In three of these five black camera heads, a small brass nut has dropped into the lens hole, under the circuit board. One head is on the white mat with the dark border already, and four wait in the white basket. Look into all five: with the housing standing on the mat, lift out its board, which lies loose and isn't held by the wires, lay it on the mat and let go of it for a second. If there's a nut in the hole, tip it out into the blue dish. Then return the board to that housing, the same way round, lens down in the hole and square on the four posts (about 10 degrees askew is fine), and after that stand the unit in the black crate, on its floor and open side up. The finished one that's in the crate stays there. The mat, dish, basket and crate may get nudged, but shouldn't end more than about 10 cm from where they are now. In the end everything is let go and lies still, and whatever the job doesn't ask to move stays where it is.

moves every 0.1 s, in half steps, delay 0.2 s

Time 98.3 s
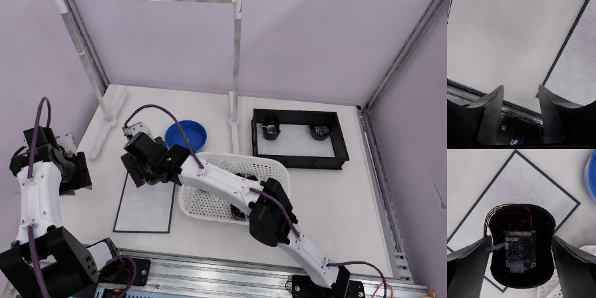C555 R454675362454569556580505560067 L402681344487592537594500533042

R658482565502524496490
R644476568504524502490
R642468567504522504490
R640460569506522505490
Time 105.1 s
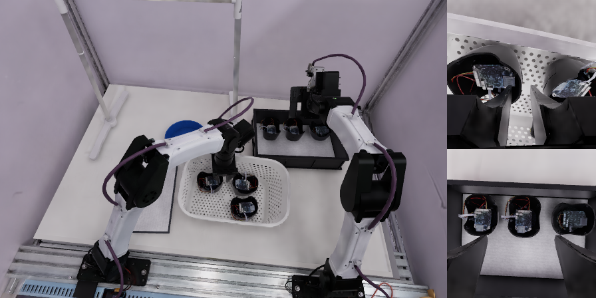C555 R578673414499566575600500501078 L507701362497598518600501508022

R506510477492500501500
R505500484
R501484494
R500480500
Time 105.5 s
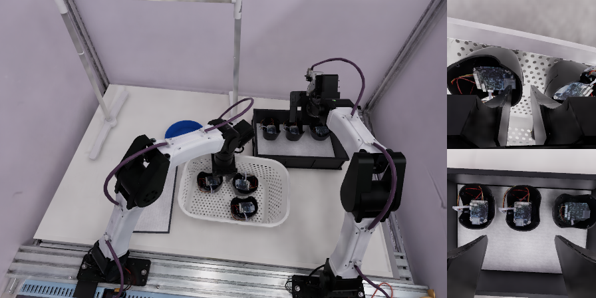C555 R578677410499571570600500501078 L507702362497598518600502508022

R498482502
R498490504
R498498504
R498502504
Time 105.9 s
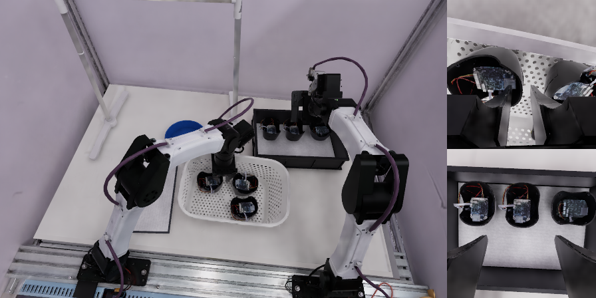C555 R579675410499570571600500501078 L507702362497598518600502508022

R498502504
R498502504
R498502504
R500502504
R500502504
R498502504
R500502504
hold
L500498500500500500479
L500498500500500500479
L500498500500500500488
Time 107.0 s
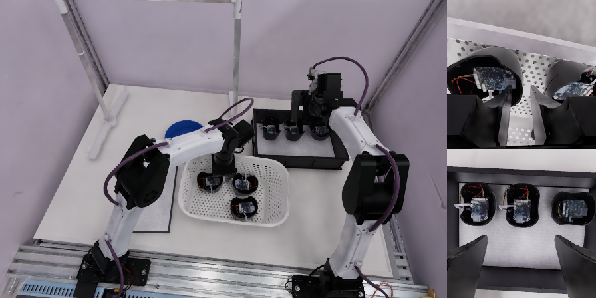C555 R578674410499570572600500501078 L507702362497598518600502508013

hold
hold
hold
hold
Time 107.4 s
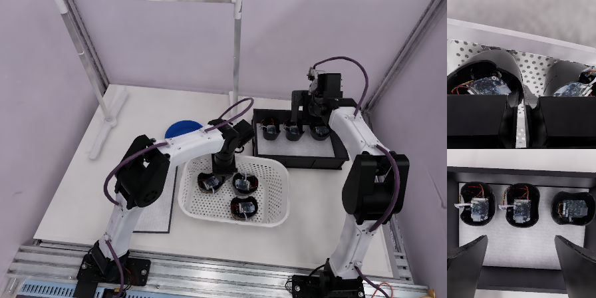C555 R578674410499570572600500501078 L507702362497598518600501508004

hold
L500484502
L500470502
L502426500
L504384502
L506356505504500496497
L498356500
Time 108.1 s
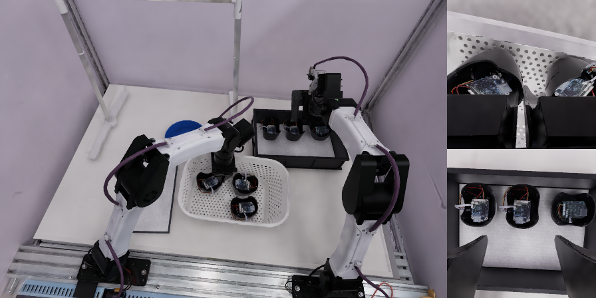C555 R578674410499569572600500501078 L507696362497598518600502508004

L481378486500502502497
L468394479498504504497
L439432467495516506497
L414454459493528509497
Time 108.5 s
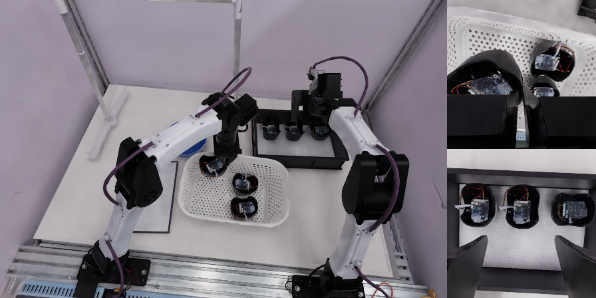C555 R578674410499570572600500501078 L509675364502597522600496508004

L398468454495542506497
L390466457498550502497
L388466459503572494497
L388476461507594489497
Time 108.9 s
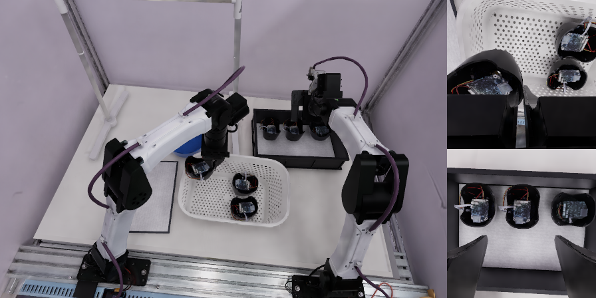C555 R578674410499570572600500501078 L494672356496599515600505493004

L382486460507614489497
L378492462507626487497
L383520468507626487497
L387552471507624487497
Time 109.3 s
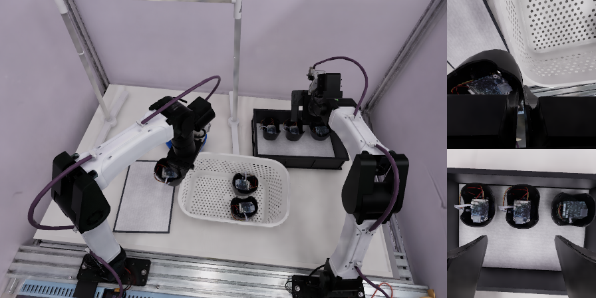C555 R578674410499570572600500501078 L472671347504599512588502452004

L412592481507604489497
L439616495507586489497
L475612512511562487497
L498598522513544487497
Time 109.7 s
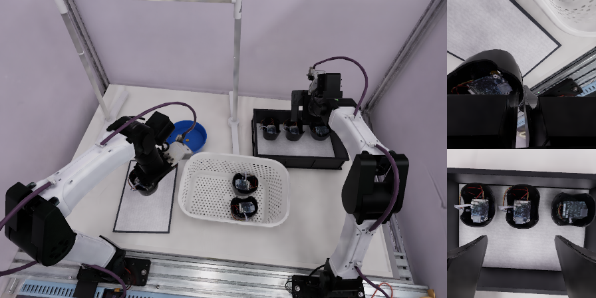C555 R578674410499570572600500502078 L452683339509600503556497417004

L514568529517526485497
L521548530517516485497
L520534526515508487497
L518528521511504489497
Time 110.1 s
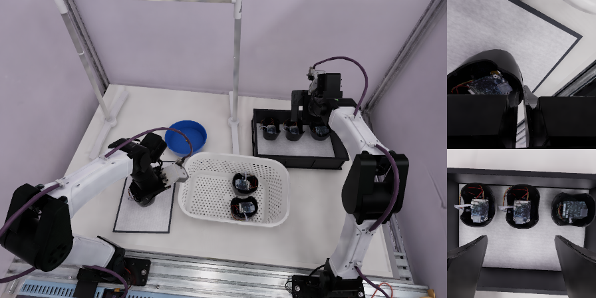C555 R578674410499570572600500502078 L449697338512599502541497409004

L513522513509502491497
L511518507507502491497
L511510507505502492497
L513502509505502492497
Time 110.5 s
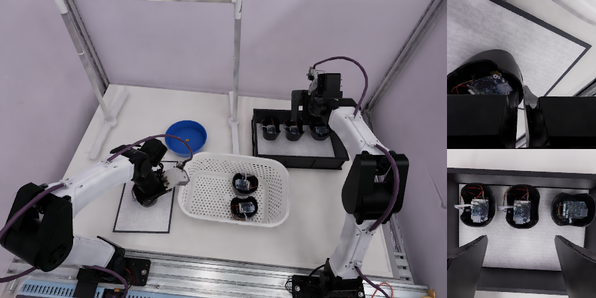C555 R578674410499570572600500502078 L449701339513599504540499408004

L513498511505502492497
L513496511505500492497
L513496509503500492497
L513496509503500492497
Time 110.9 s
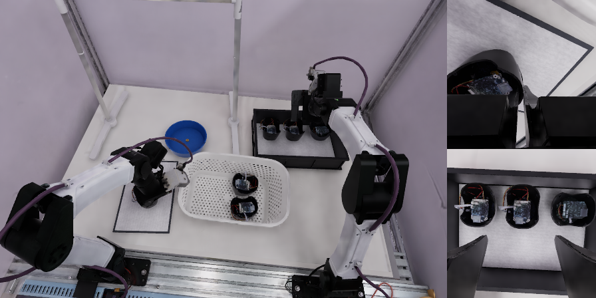C555 R578674410499570572600500502078 L449702339513599505540499408004

L511498507503500494497
L506496505504500496497
L504496504
hold
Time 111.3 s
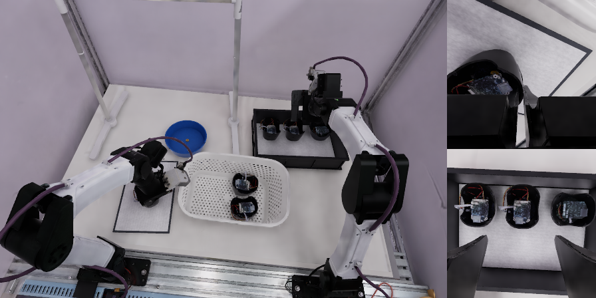C555 R578674410499570572600500502078 L451702340516599506540499408004

hold
hold
hold
L500502500500500500520
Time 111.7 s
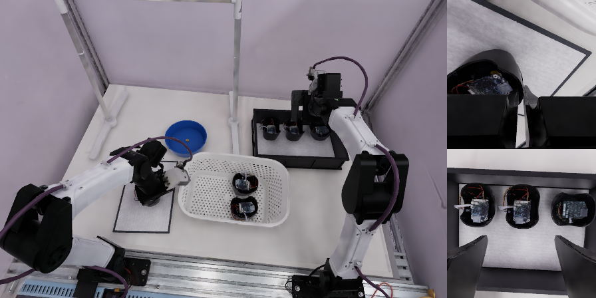C555 R578674410499570572600500502078 L451702340517598506540499408004

L500502500500500500520
L500502500500500500518
hold
hold
hold
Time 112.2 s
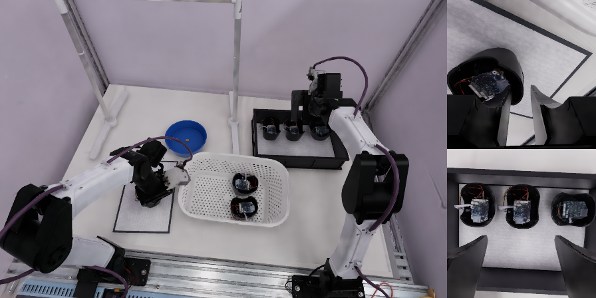C555 R578674410499570572600500502078 L451702340517598507540500408023

hold
L500490500504500498500
L500480504510500495500
L503458510519500490500
L505442514529500488500
L499438516529478488521
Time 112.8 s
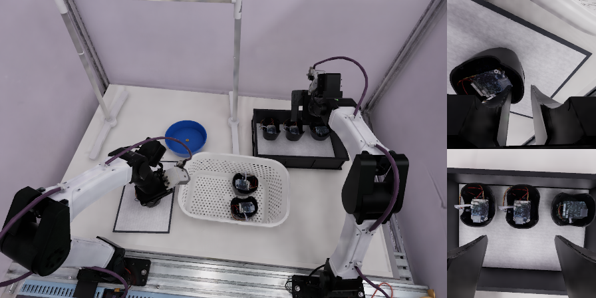C555 R578674410499570572600500502078 L451699341519598511540503408023

L495440516525458488521
L487464517511422493515
L480482522500394496500
L476492528494374497500
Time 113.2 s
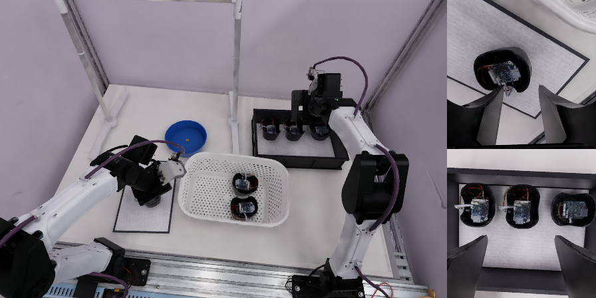C555 R578674410499570572600500502078 L452690343524593528552512415043

L477490536494364495500
L477486540497360492500
L475484538499358492500
L473490532499356492500
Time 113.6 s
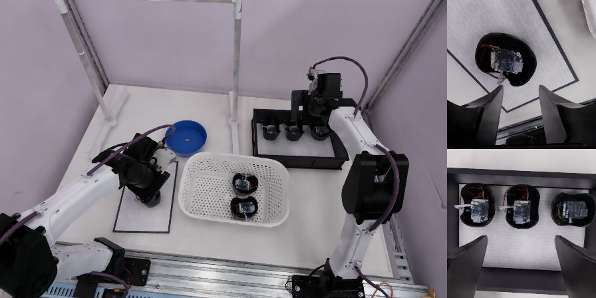C555 R578674410499570572600500502078 L450691345509595531589507455043

L470494531499356492500
L474504526501374494500
L474512524504390498500
L480520520504426502500
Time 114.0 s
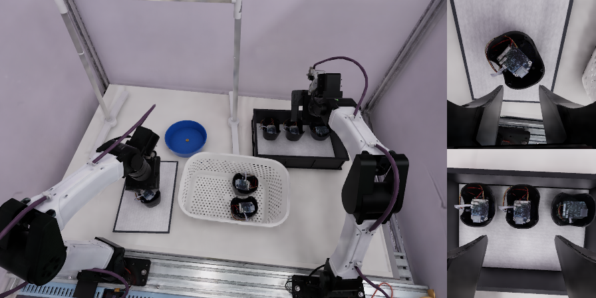C555 R578674410499570572600500502078 L447692348494596529598501517043

L483526517504452504500
L485520513504474506500
L485516509505484508500
L485510509503488508500
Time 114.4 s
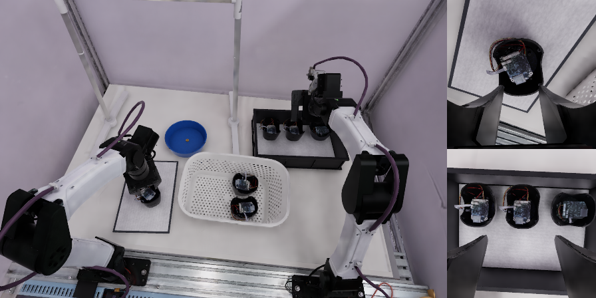C555 R578674410499570572600500502078 L447694350489596527590498543043

L485506511503490510500
L485506509503492510500
L485506509503494510500
L487504507501494508500
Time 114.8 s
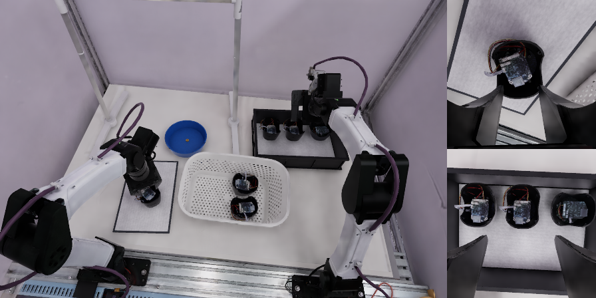C555 R578674410499570572600500502078 L447695350488596527589498546043

L490504505500496506500
L494502500
hold
hold
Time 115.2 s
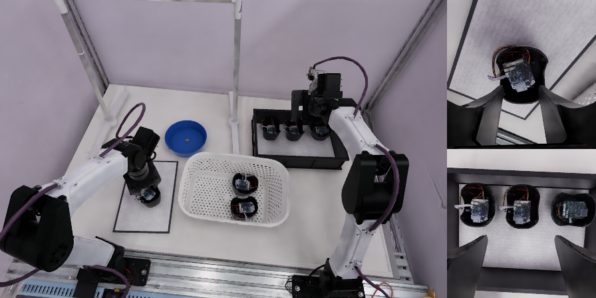C555 R578674410499570572600500502078 L445696351484595527588501548043

hold
hold
L502500500500492498500
L504502498502484496500
L506508498503464492500
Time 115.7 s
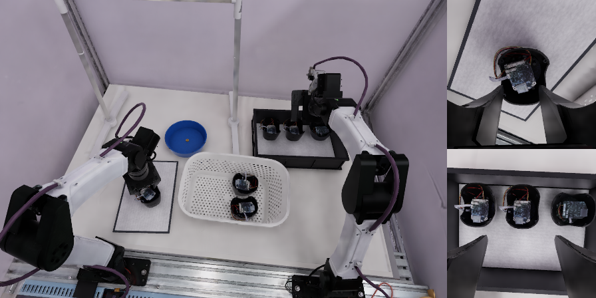C555 R578674410499570572600500502078 L445696351483595527587501549043

L508514495503448488500
L505520494503448490500
L503524494501456492500
L500526494500472496500
